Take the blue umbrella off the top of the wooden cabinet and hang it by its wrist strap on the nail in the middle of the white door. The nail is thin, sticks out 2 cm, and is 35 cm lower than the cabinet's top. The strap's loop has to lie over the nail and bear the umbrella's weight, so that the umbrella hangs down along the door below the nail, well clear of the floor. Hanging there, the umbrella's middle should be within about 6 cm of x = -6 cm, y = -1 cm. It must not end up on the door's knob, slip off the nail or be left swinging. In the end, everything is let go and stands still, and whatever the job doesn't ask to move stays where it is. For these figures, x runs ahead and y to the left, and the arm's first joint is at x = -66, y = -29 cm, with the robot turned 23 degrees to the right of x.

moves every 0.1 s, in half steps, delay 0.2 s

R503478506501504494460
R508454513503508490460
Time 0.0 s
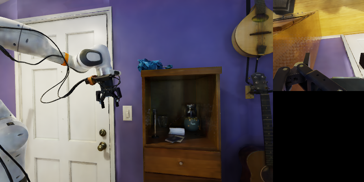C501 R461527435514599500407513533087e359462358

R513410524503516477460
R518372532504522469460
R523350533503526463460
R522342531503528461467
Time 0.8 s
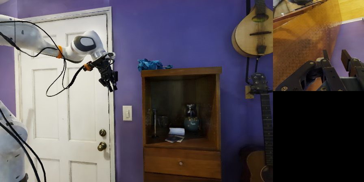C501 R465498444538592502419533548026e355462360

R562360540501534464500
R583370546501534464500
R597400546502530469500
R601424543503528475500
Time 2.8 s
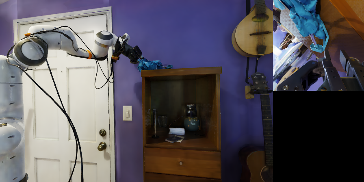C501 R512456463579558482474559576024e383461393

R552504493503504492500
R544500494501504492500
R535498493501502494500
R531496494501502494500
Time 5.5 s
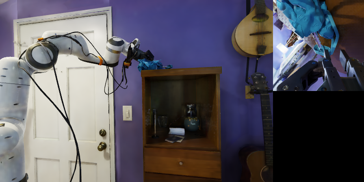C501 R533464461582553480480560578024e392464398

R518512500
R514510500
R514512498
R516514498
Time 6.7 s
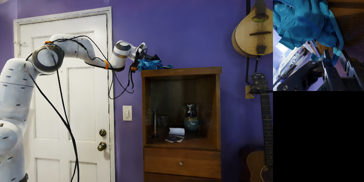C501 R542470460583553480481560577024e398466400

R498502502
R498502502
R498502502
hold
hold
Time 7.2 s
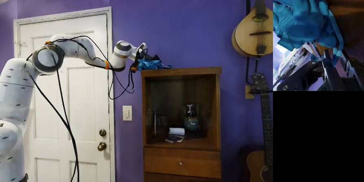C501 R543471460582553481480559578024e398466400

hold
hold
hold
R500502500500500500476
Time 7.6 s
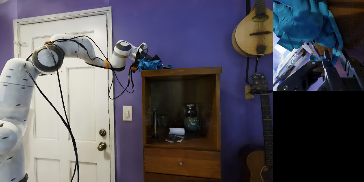C501 R543471460582554481479559578024e398466400

R500500500500500500476
R500502500500500500479
R500502500500500500488
R498502500500500500488
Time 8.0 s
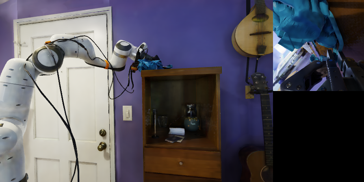C501 R543471460582554481479559578013e398466400

R498502500500500500488
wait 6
R498494500498500498490
R498486498496498497490
R496470497493498493490
R493454493489498491490
R488430487484498488490
R483410482480496485490
R474388473474496483490
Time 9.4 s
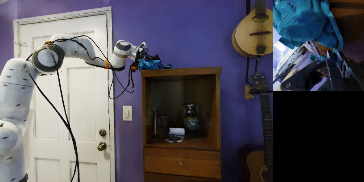C501 R543469460583552481479561576012e398466400

R467374466469496482490
R456364455466498484490
R447362447464500485490
R433362438464500489490
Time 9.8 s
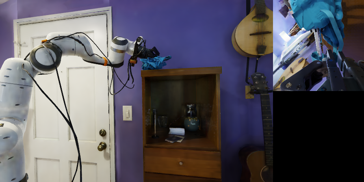C501 R541455458588543480481571568012e395465399

R422364432465502493490
R411370425465502497490
R401376422466502499490
R389388422470504504490
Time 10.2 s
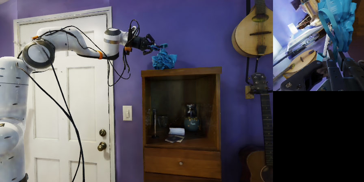C501 R534438452591535476483581556012e391463396

R379400423473504506490
R380422435479506509490
R386440447483506510490
R393454456485506510490
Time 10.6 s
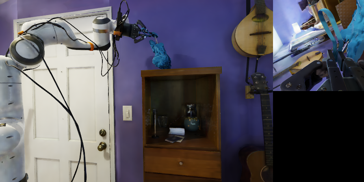C501 R518420441590533471481589543012e382460391

R421470468491504507490
R421476470493506507490
R413482469493510509490
R401484471493512509490
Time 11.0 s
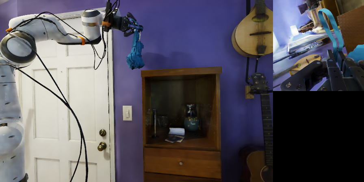C501 R506414436588535469477590538012e377459387

R390490476495514509490
R386492479495516509490
R385498481497518508490
R415494483497514504490
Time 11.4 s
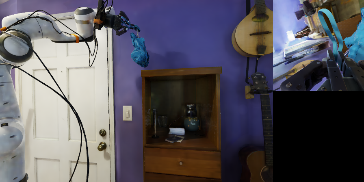C501 R495413433585540465473589537012e373459386

R419500484500518502490
R417508485502524500490
R406516488502528502490
R424510490502522498490
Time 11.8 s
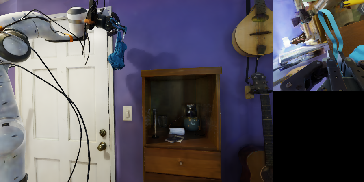C501 R480416433580545460469588537012e369458385

R425516494504526497490
R422524492506530497490
R413532495508536499490
R431522499506528497490
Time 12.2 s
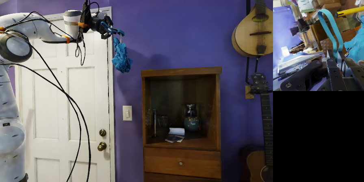C501 R470419433575548454469587540013e368458386

R434528503508530497490
R434534501510534497490
R426542502510538499490
R444526501508530497490
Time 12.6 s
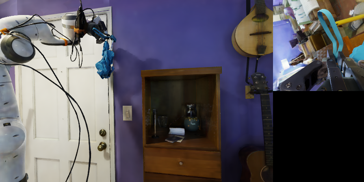C501 R459427434566552446472584546013e368459388

R446530505510530497490
R444538503512534498490
R436548504514538500490
R431558511518540502490
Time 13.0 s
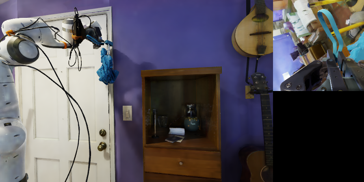C501 R451434435559554440476583551013e368459390

R431566513520540501490
R435564513520540501490
R439562512520538501490
R445554509518536502490
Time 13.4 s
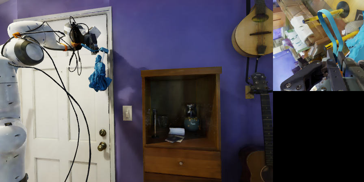C501 R442445437545560434484578560013e370459394

R450544507516532500490
R462524501510524499490
R467518498510522499490
R467516496508522499490
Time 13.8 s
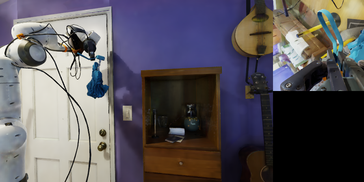C501 R436454439535566433491573567013e372460396

R469516496508522499490
R473514494506520499490
R477510493506518499490
R479510491504518499490
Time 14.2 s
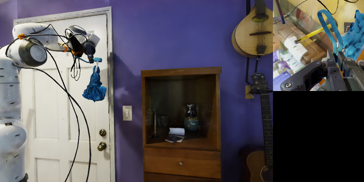C501 R433459441530569434495570571013e372460396

R479508491504518499490
R479508491504518497490
R480506488504516497490
R484502486502514498490
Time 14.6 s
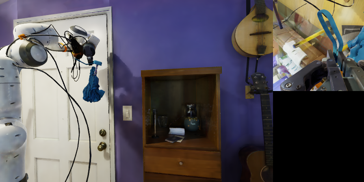C501 R431461442527570434496569572013e373460396

R486498484500512498490
R488496483500510498490
R488494483500510498490
R488494483499510496490
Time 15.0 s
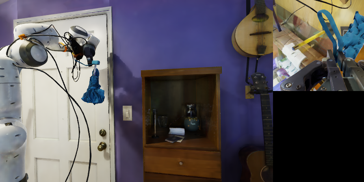C501 R431462442525572435498568574013e373460396

R488494483499510496490
R490494487500508498490
R492494489
R495494493
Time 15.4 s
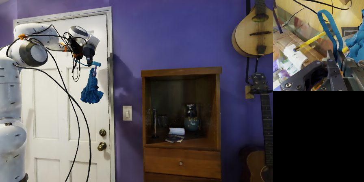C501 R430462441524571434500568574013e373460396

R497496496
hold
hold
hold
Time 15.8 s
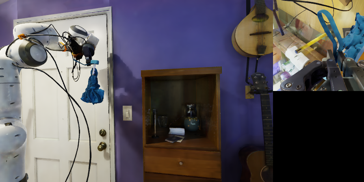C501 R429462440523571433502568573013e373460396

hold
hold
hold
hold
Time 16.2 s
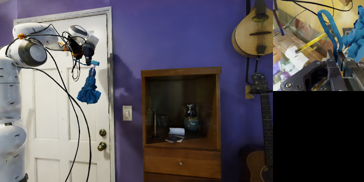C501 R429462440523571434502568573013e372460396

hold
hold
hold
hold
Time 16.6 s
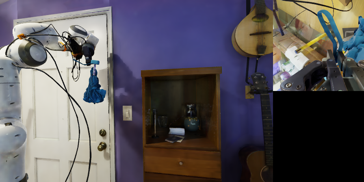C501 R429462440522571434502568573013e372460396

hold
hold
hold
hold
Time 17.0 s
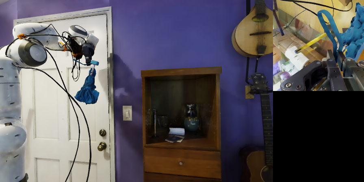C501 R429462440522571434502568574013e372460396

hold
R496510503500504500490
R492522501500508498490
R486542502498516498490
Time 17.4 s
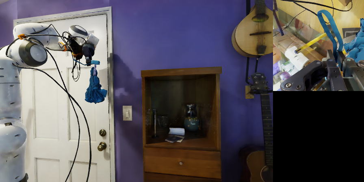C501 R429462440522571434502568574013e373460396

R482560498498520498490
R479578495496526499490
R477590491496530499490
R482578488496526497490
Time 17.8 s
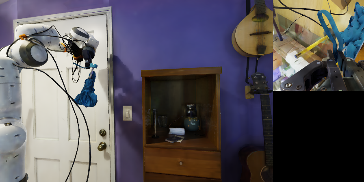C501 R427467442517572433506567574013e373460396

R482580488496526497490
R480584488497528496490
R474594489497532496490
R482572484497524496490
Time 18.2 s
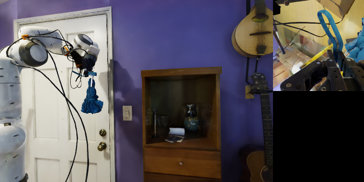C501 R424479443507571430516569571013e374460396

R480574485497526496490
R474578487499528496490
R468590490499532496490
R462596491500534498490
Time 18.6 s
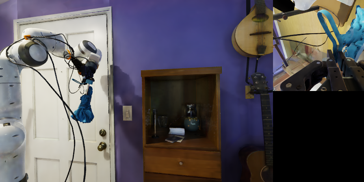C501 R421489444499570429524570568013e374460396

R460598491498536498490
R459592491498536498490
R455590496498538500490
R450588501500540502490
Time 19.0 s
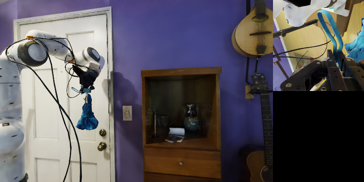C501 R416503446485570430536570562013e375460396

R452580502500538502490
R449578509500538502490
R443576514501540504490
R446568515501536504490
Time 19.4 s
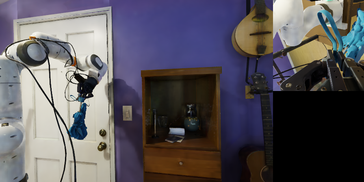C501 R409515449471569434545571554013e376460395

R442566518501538506490
R438566522501540508490
R442560520501538506490
R440560522499538508490
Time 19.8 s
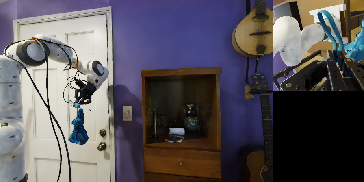C501 R401525453458569441552572547013e377460395

R437562527499540508490
R441556524501538508490
R439556526501540508490
R435556529501540508490
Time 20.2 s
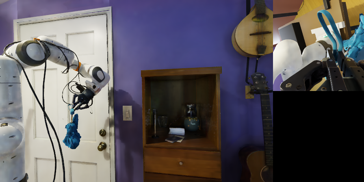C501 R394532459447568449556573539013e377460395

R439550524501538508490
R435548527501538508490
R432548531503540508490
R435542529503538506490
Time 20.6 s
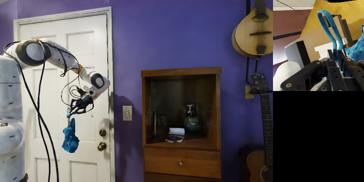C501 R384541466434565461558576529013e377460395

R432540531505538505490
R426538536504538503490
R432532531504534501490
R430528536504534501490
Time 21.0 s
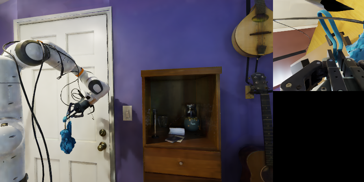C501 R376546474425561475558579520013e376460395

R429524542506534501490
R436520537506532501490
R435518541506530501490
R436514547506530501490
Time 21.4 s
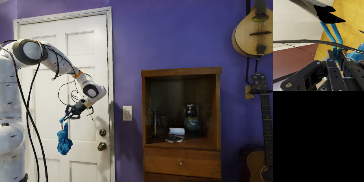C501 R368550482421560488558580515013e374460393

R441512542506528499490
R441510544506528499490
R442506548508528499490
R449506543508526499490
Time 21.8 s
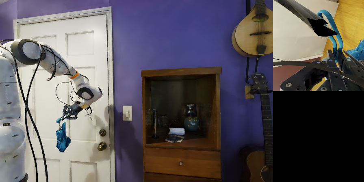C501 R358551493418557502557581511013e371459393

R448504545508526499490
R448504549508528499490
R453504545506526499490
R452504547506526499490
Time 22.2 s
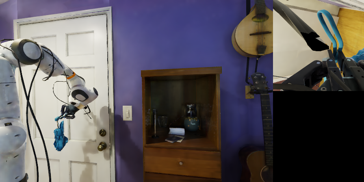C501 R350551503418556515557582509013e369459392

R450504551508528499490
R455504544506526499490
R459506540506524499490
R465508537504522499490
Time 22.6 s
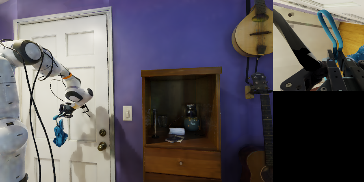C501 R343550512420553526557582507013e367459392

R472510534504520499490
R482514518502514498490
R488514516502512498490
R490512515502512500490
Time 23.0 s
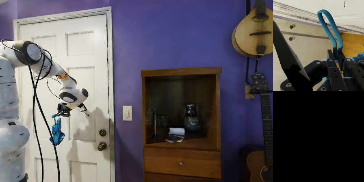C501 R335549520422551537557582505013e366459393

R490512517502512500490
R490512515502510500490
R492512513502508498490
R492510513502506498490
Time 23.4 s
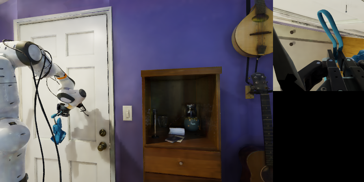C501 R333549523424551540556582503013e365459393

R494508515504506497490
R492508517504508497490
R496510513504506497490
R499510506
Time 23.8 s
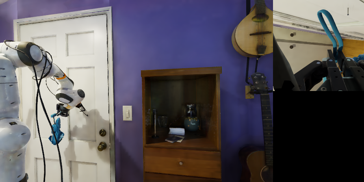C501 R331549525425550543556583502013e365460394

R503512504
R504512501
R504512501
R504512499
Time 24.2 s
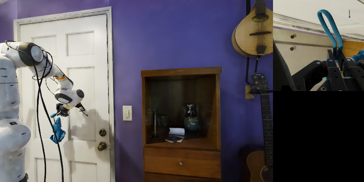C501 R330549527425550544556583502013e366460395

R504510497
R503508496
R503506496
R503504494
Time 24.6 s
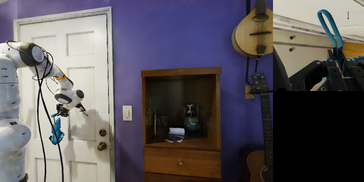C501 R330549527426550545557582503013e366460395

R501502496
R501500496
R501498496
R502498498
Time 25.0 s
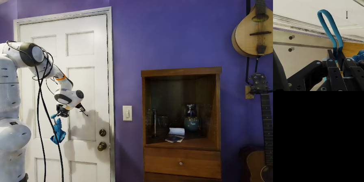C501 R330550527426550545557582502013e366460395

R502498498
R502496498
R502496498
R500496498
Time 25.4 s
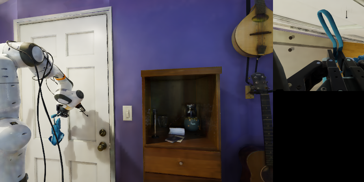C501 R331550527426550545557582502013e366460395

R500496498
R499498496
hold
hold
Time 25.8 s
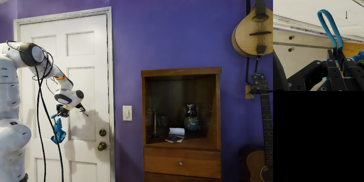C501 R331550527426550545557582502013e366460395

hold
hold
hold
hold
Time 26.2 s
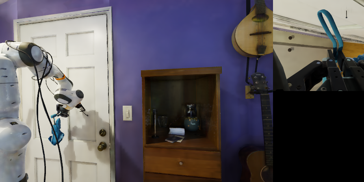C501 R331550527427550545558582502013e365460394

hold
hold
hold
hold
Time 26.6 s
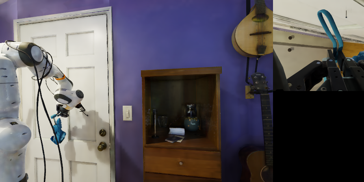C501 R331550527427550545558582502013e365460394

hold
hold
hold
hold
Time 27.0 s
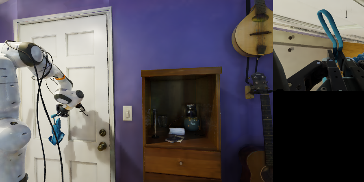C501 R331550527427550546558582502013e365460394

hold
hold
hold
hold
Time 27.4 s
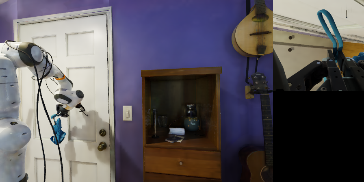C501 R331550527426550545557582502013e365460394

hold
R497504504500500502490
R495510505501500504490
R489520510503500506490
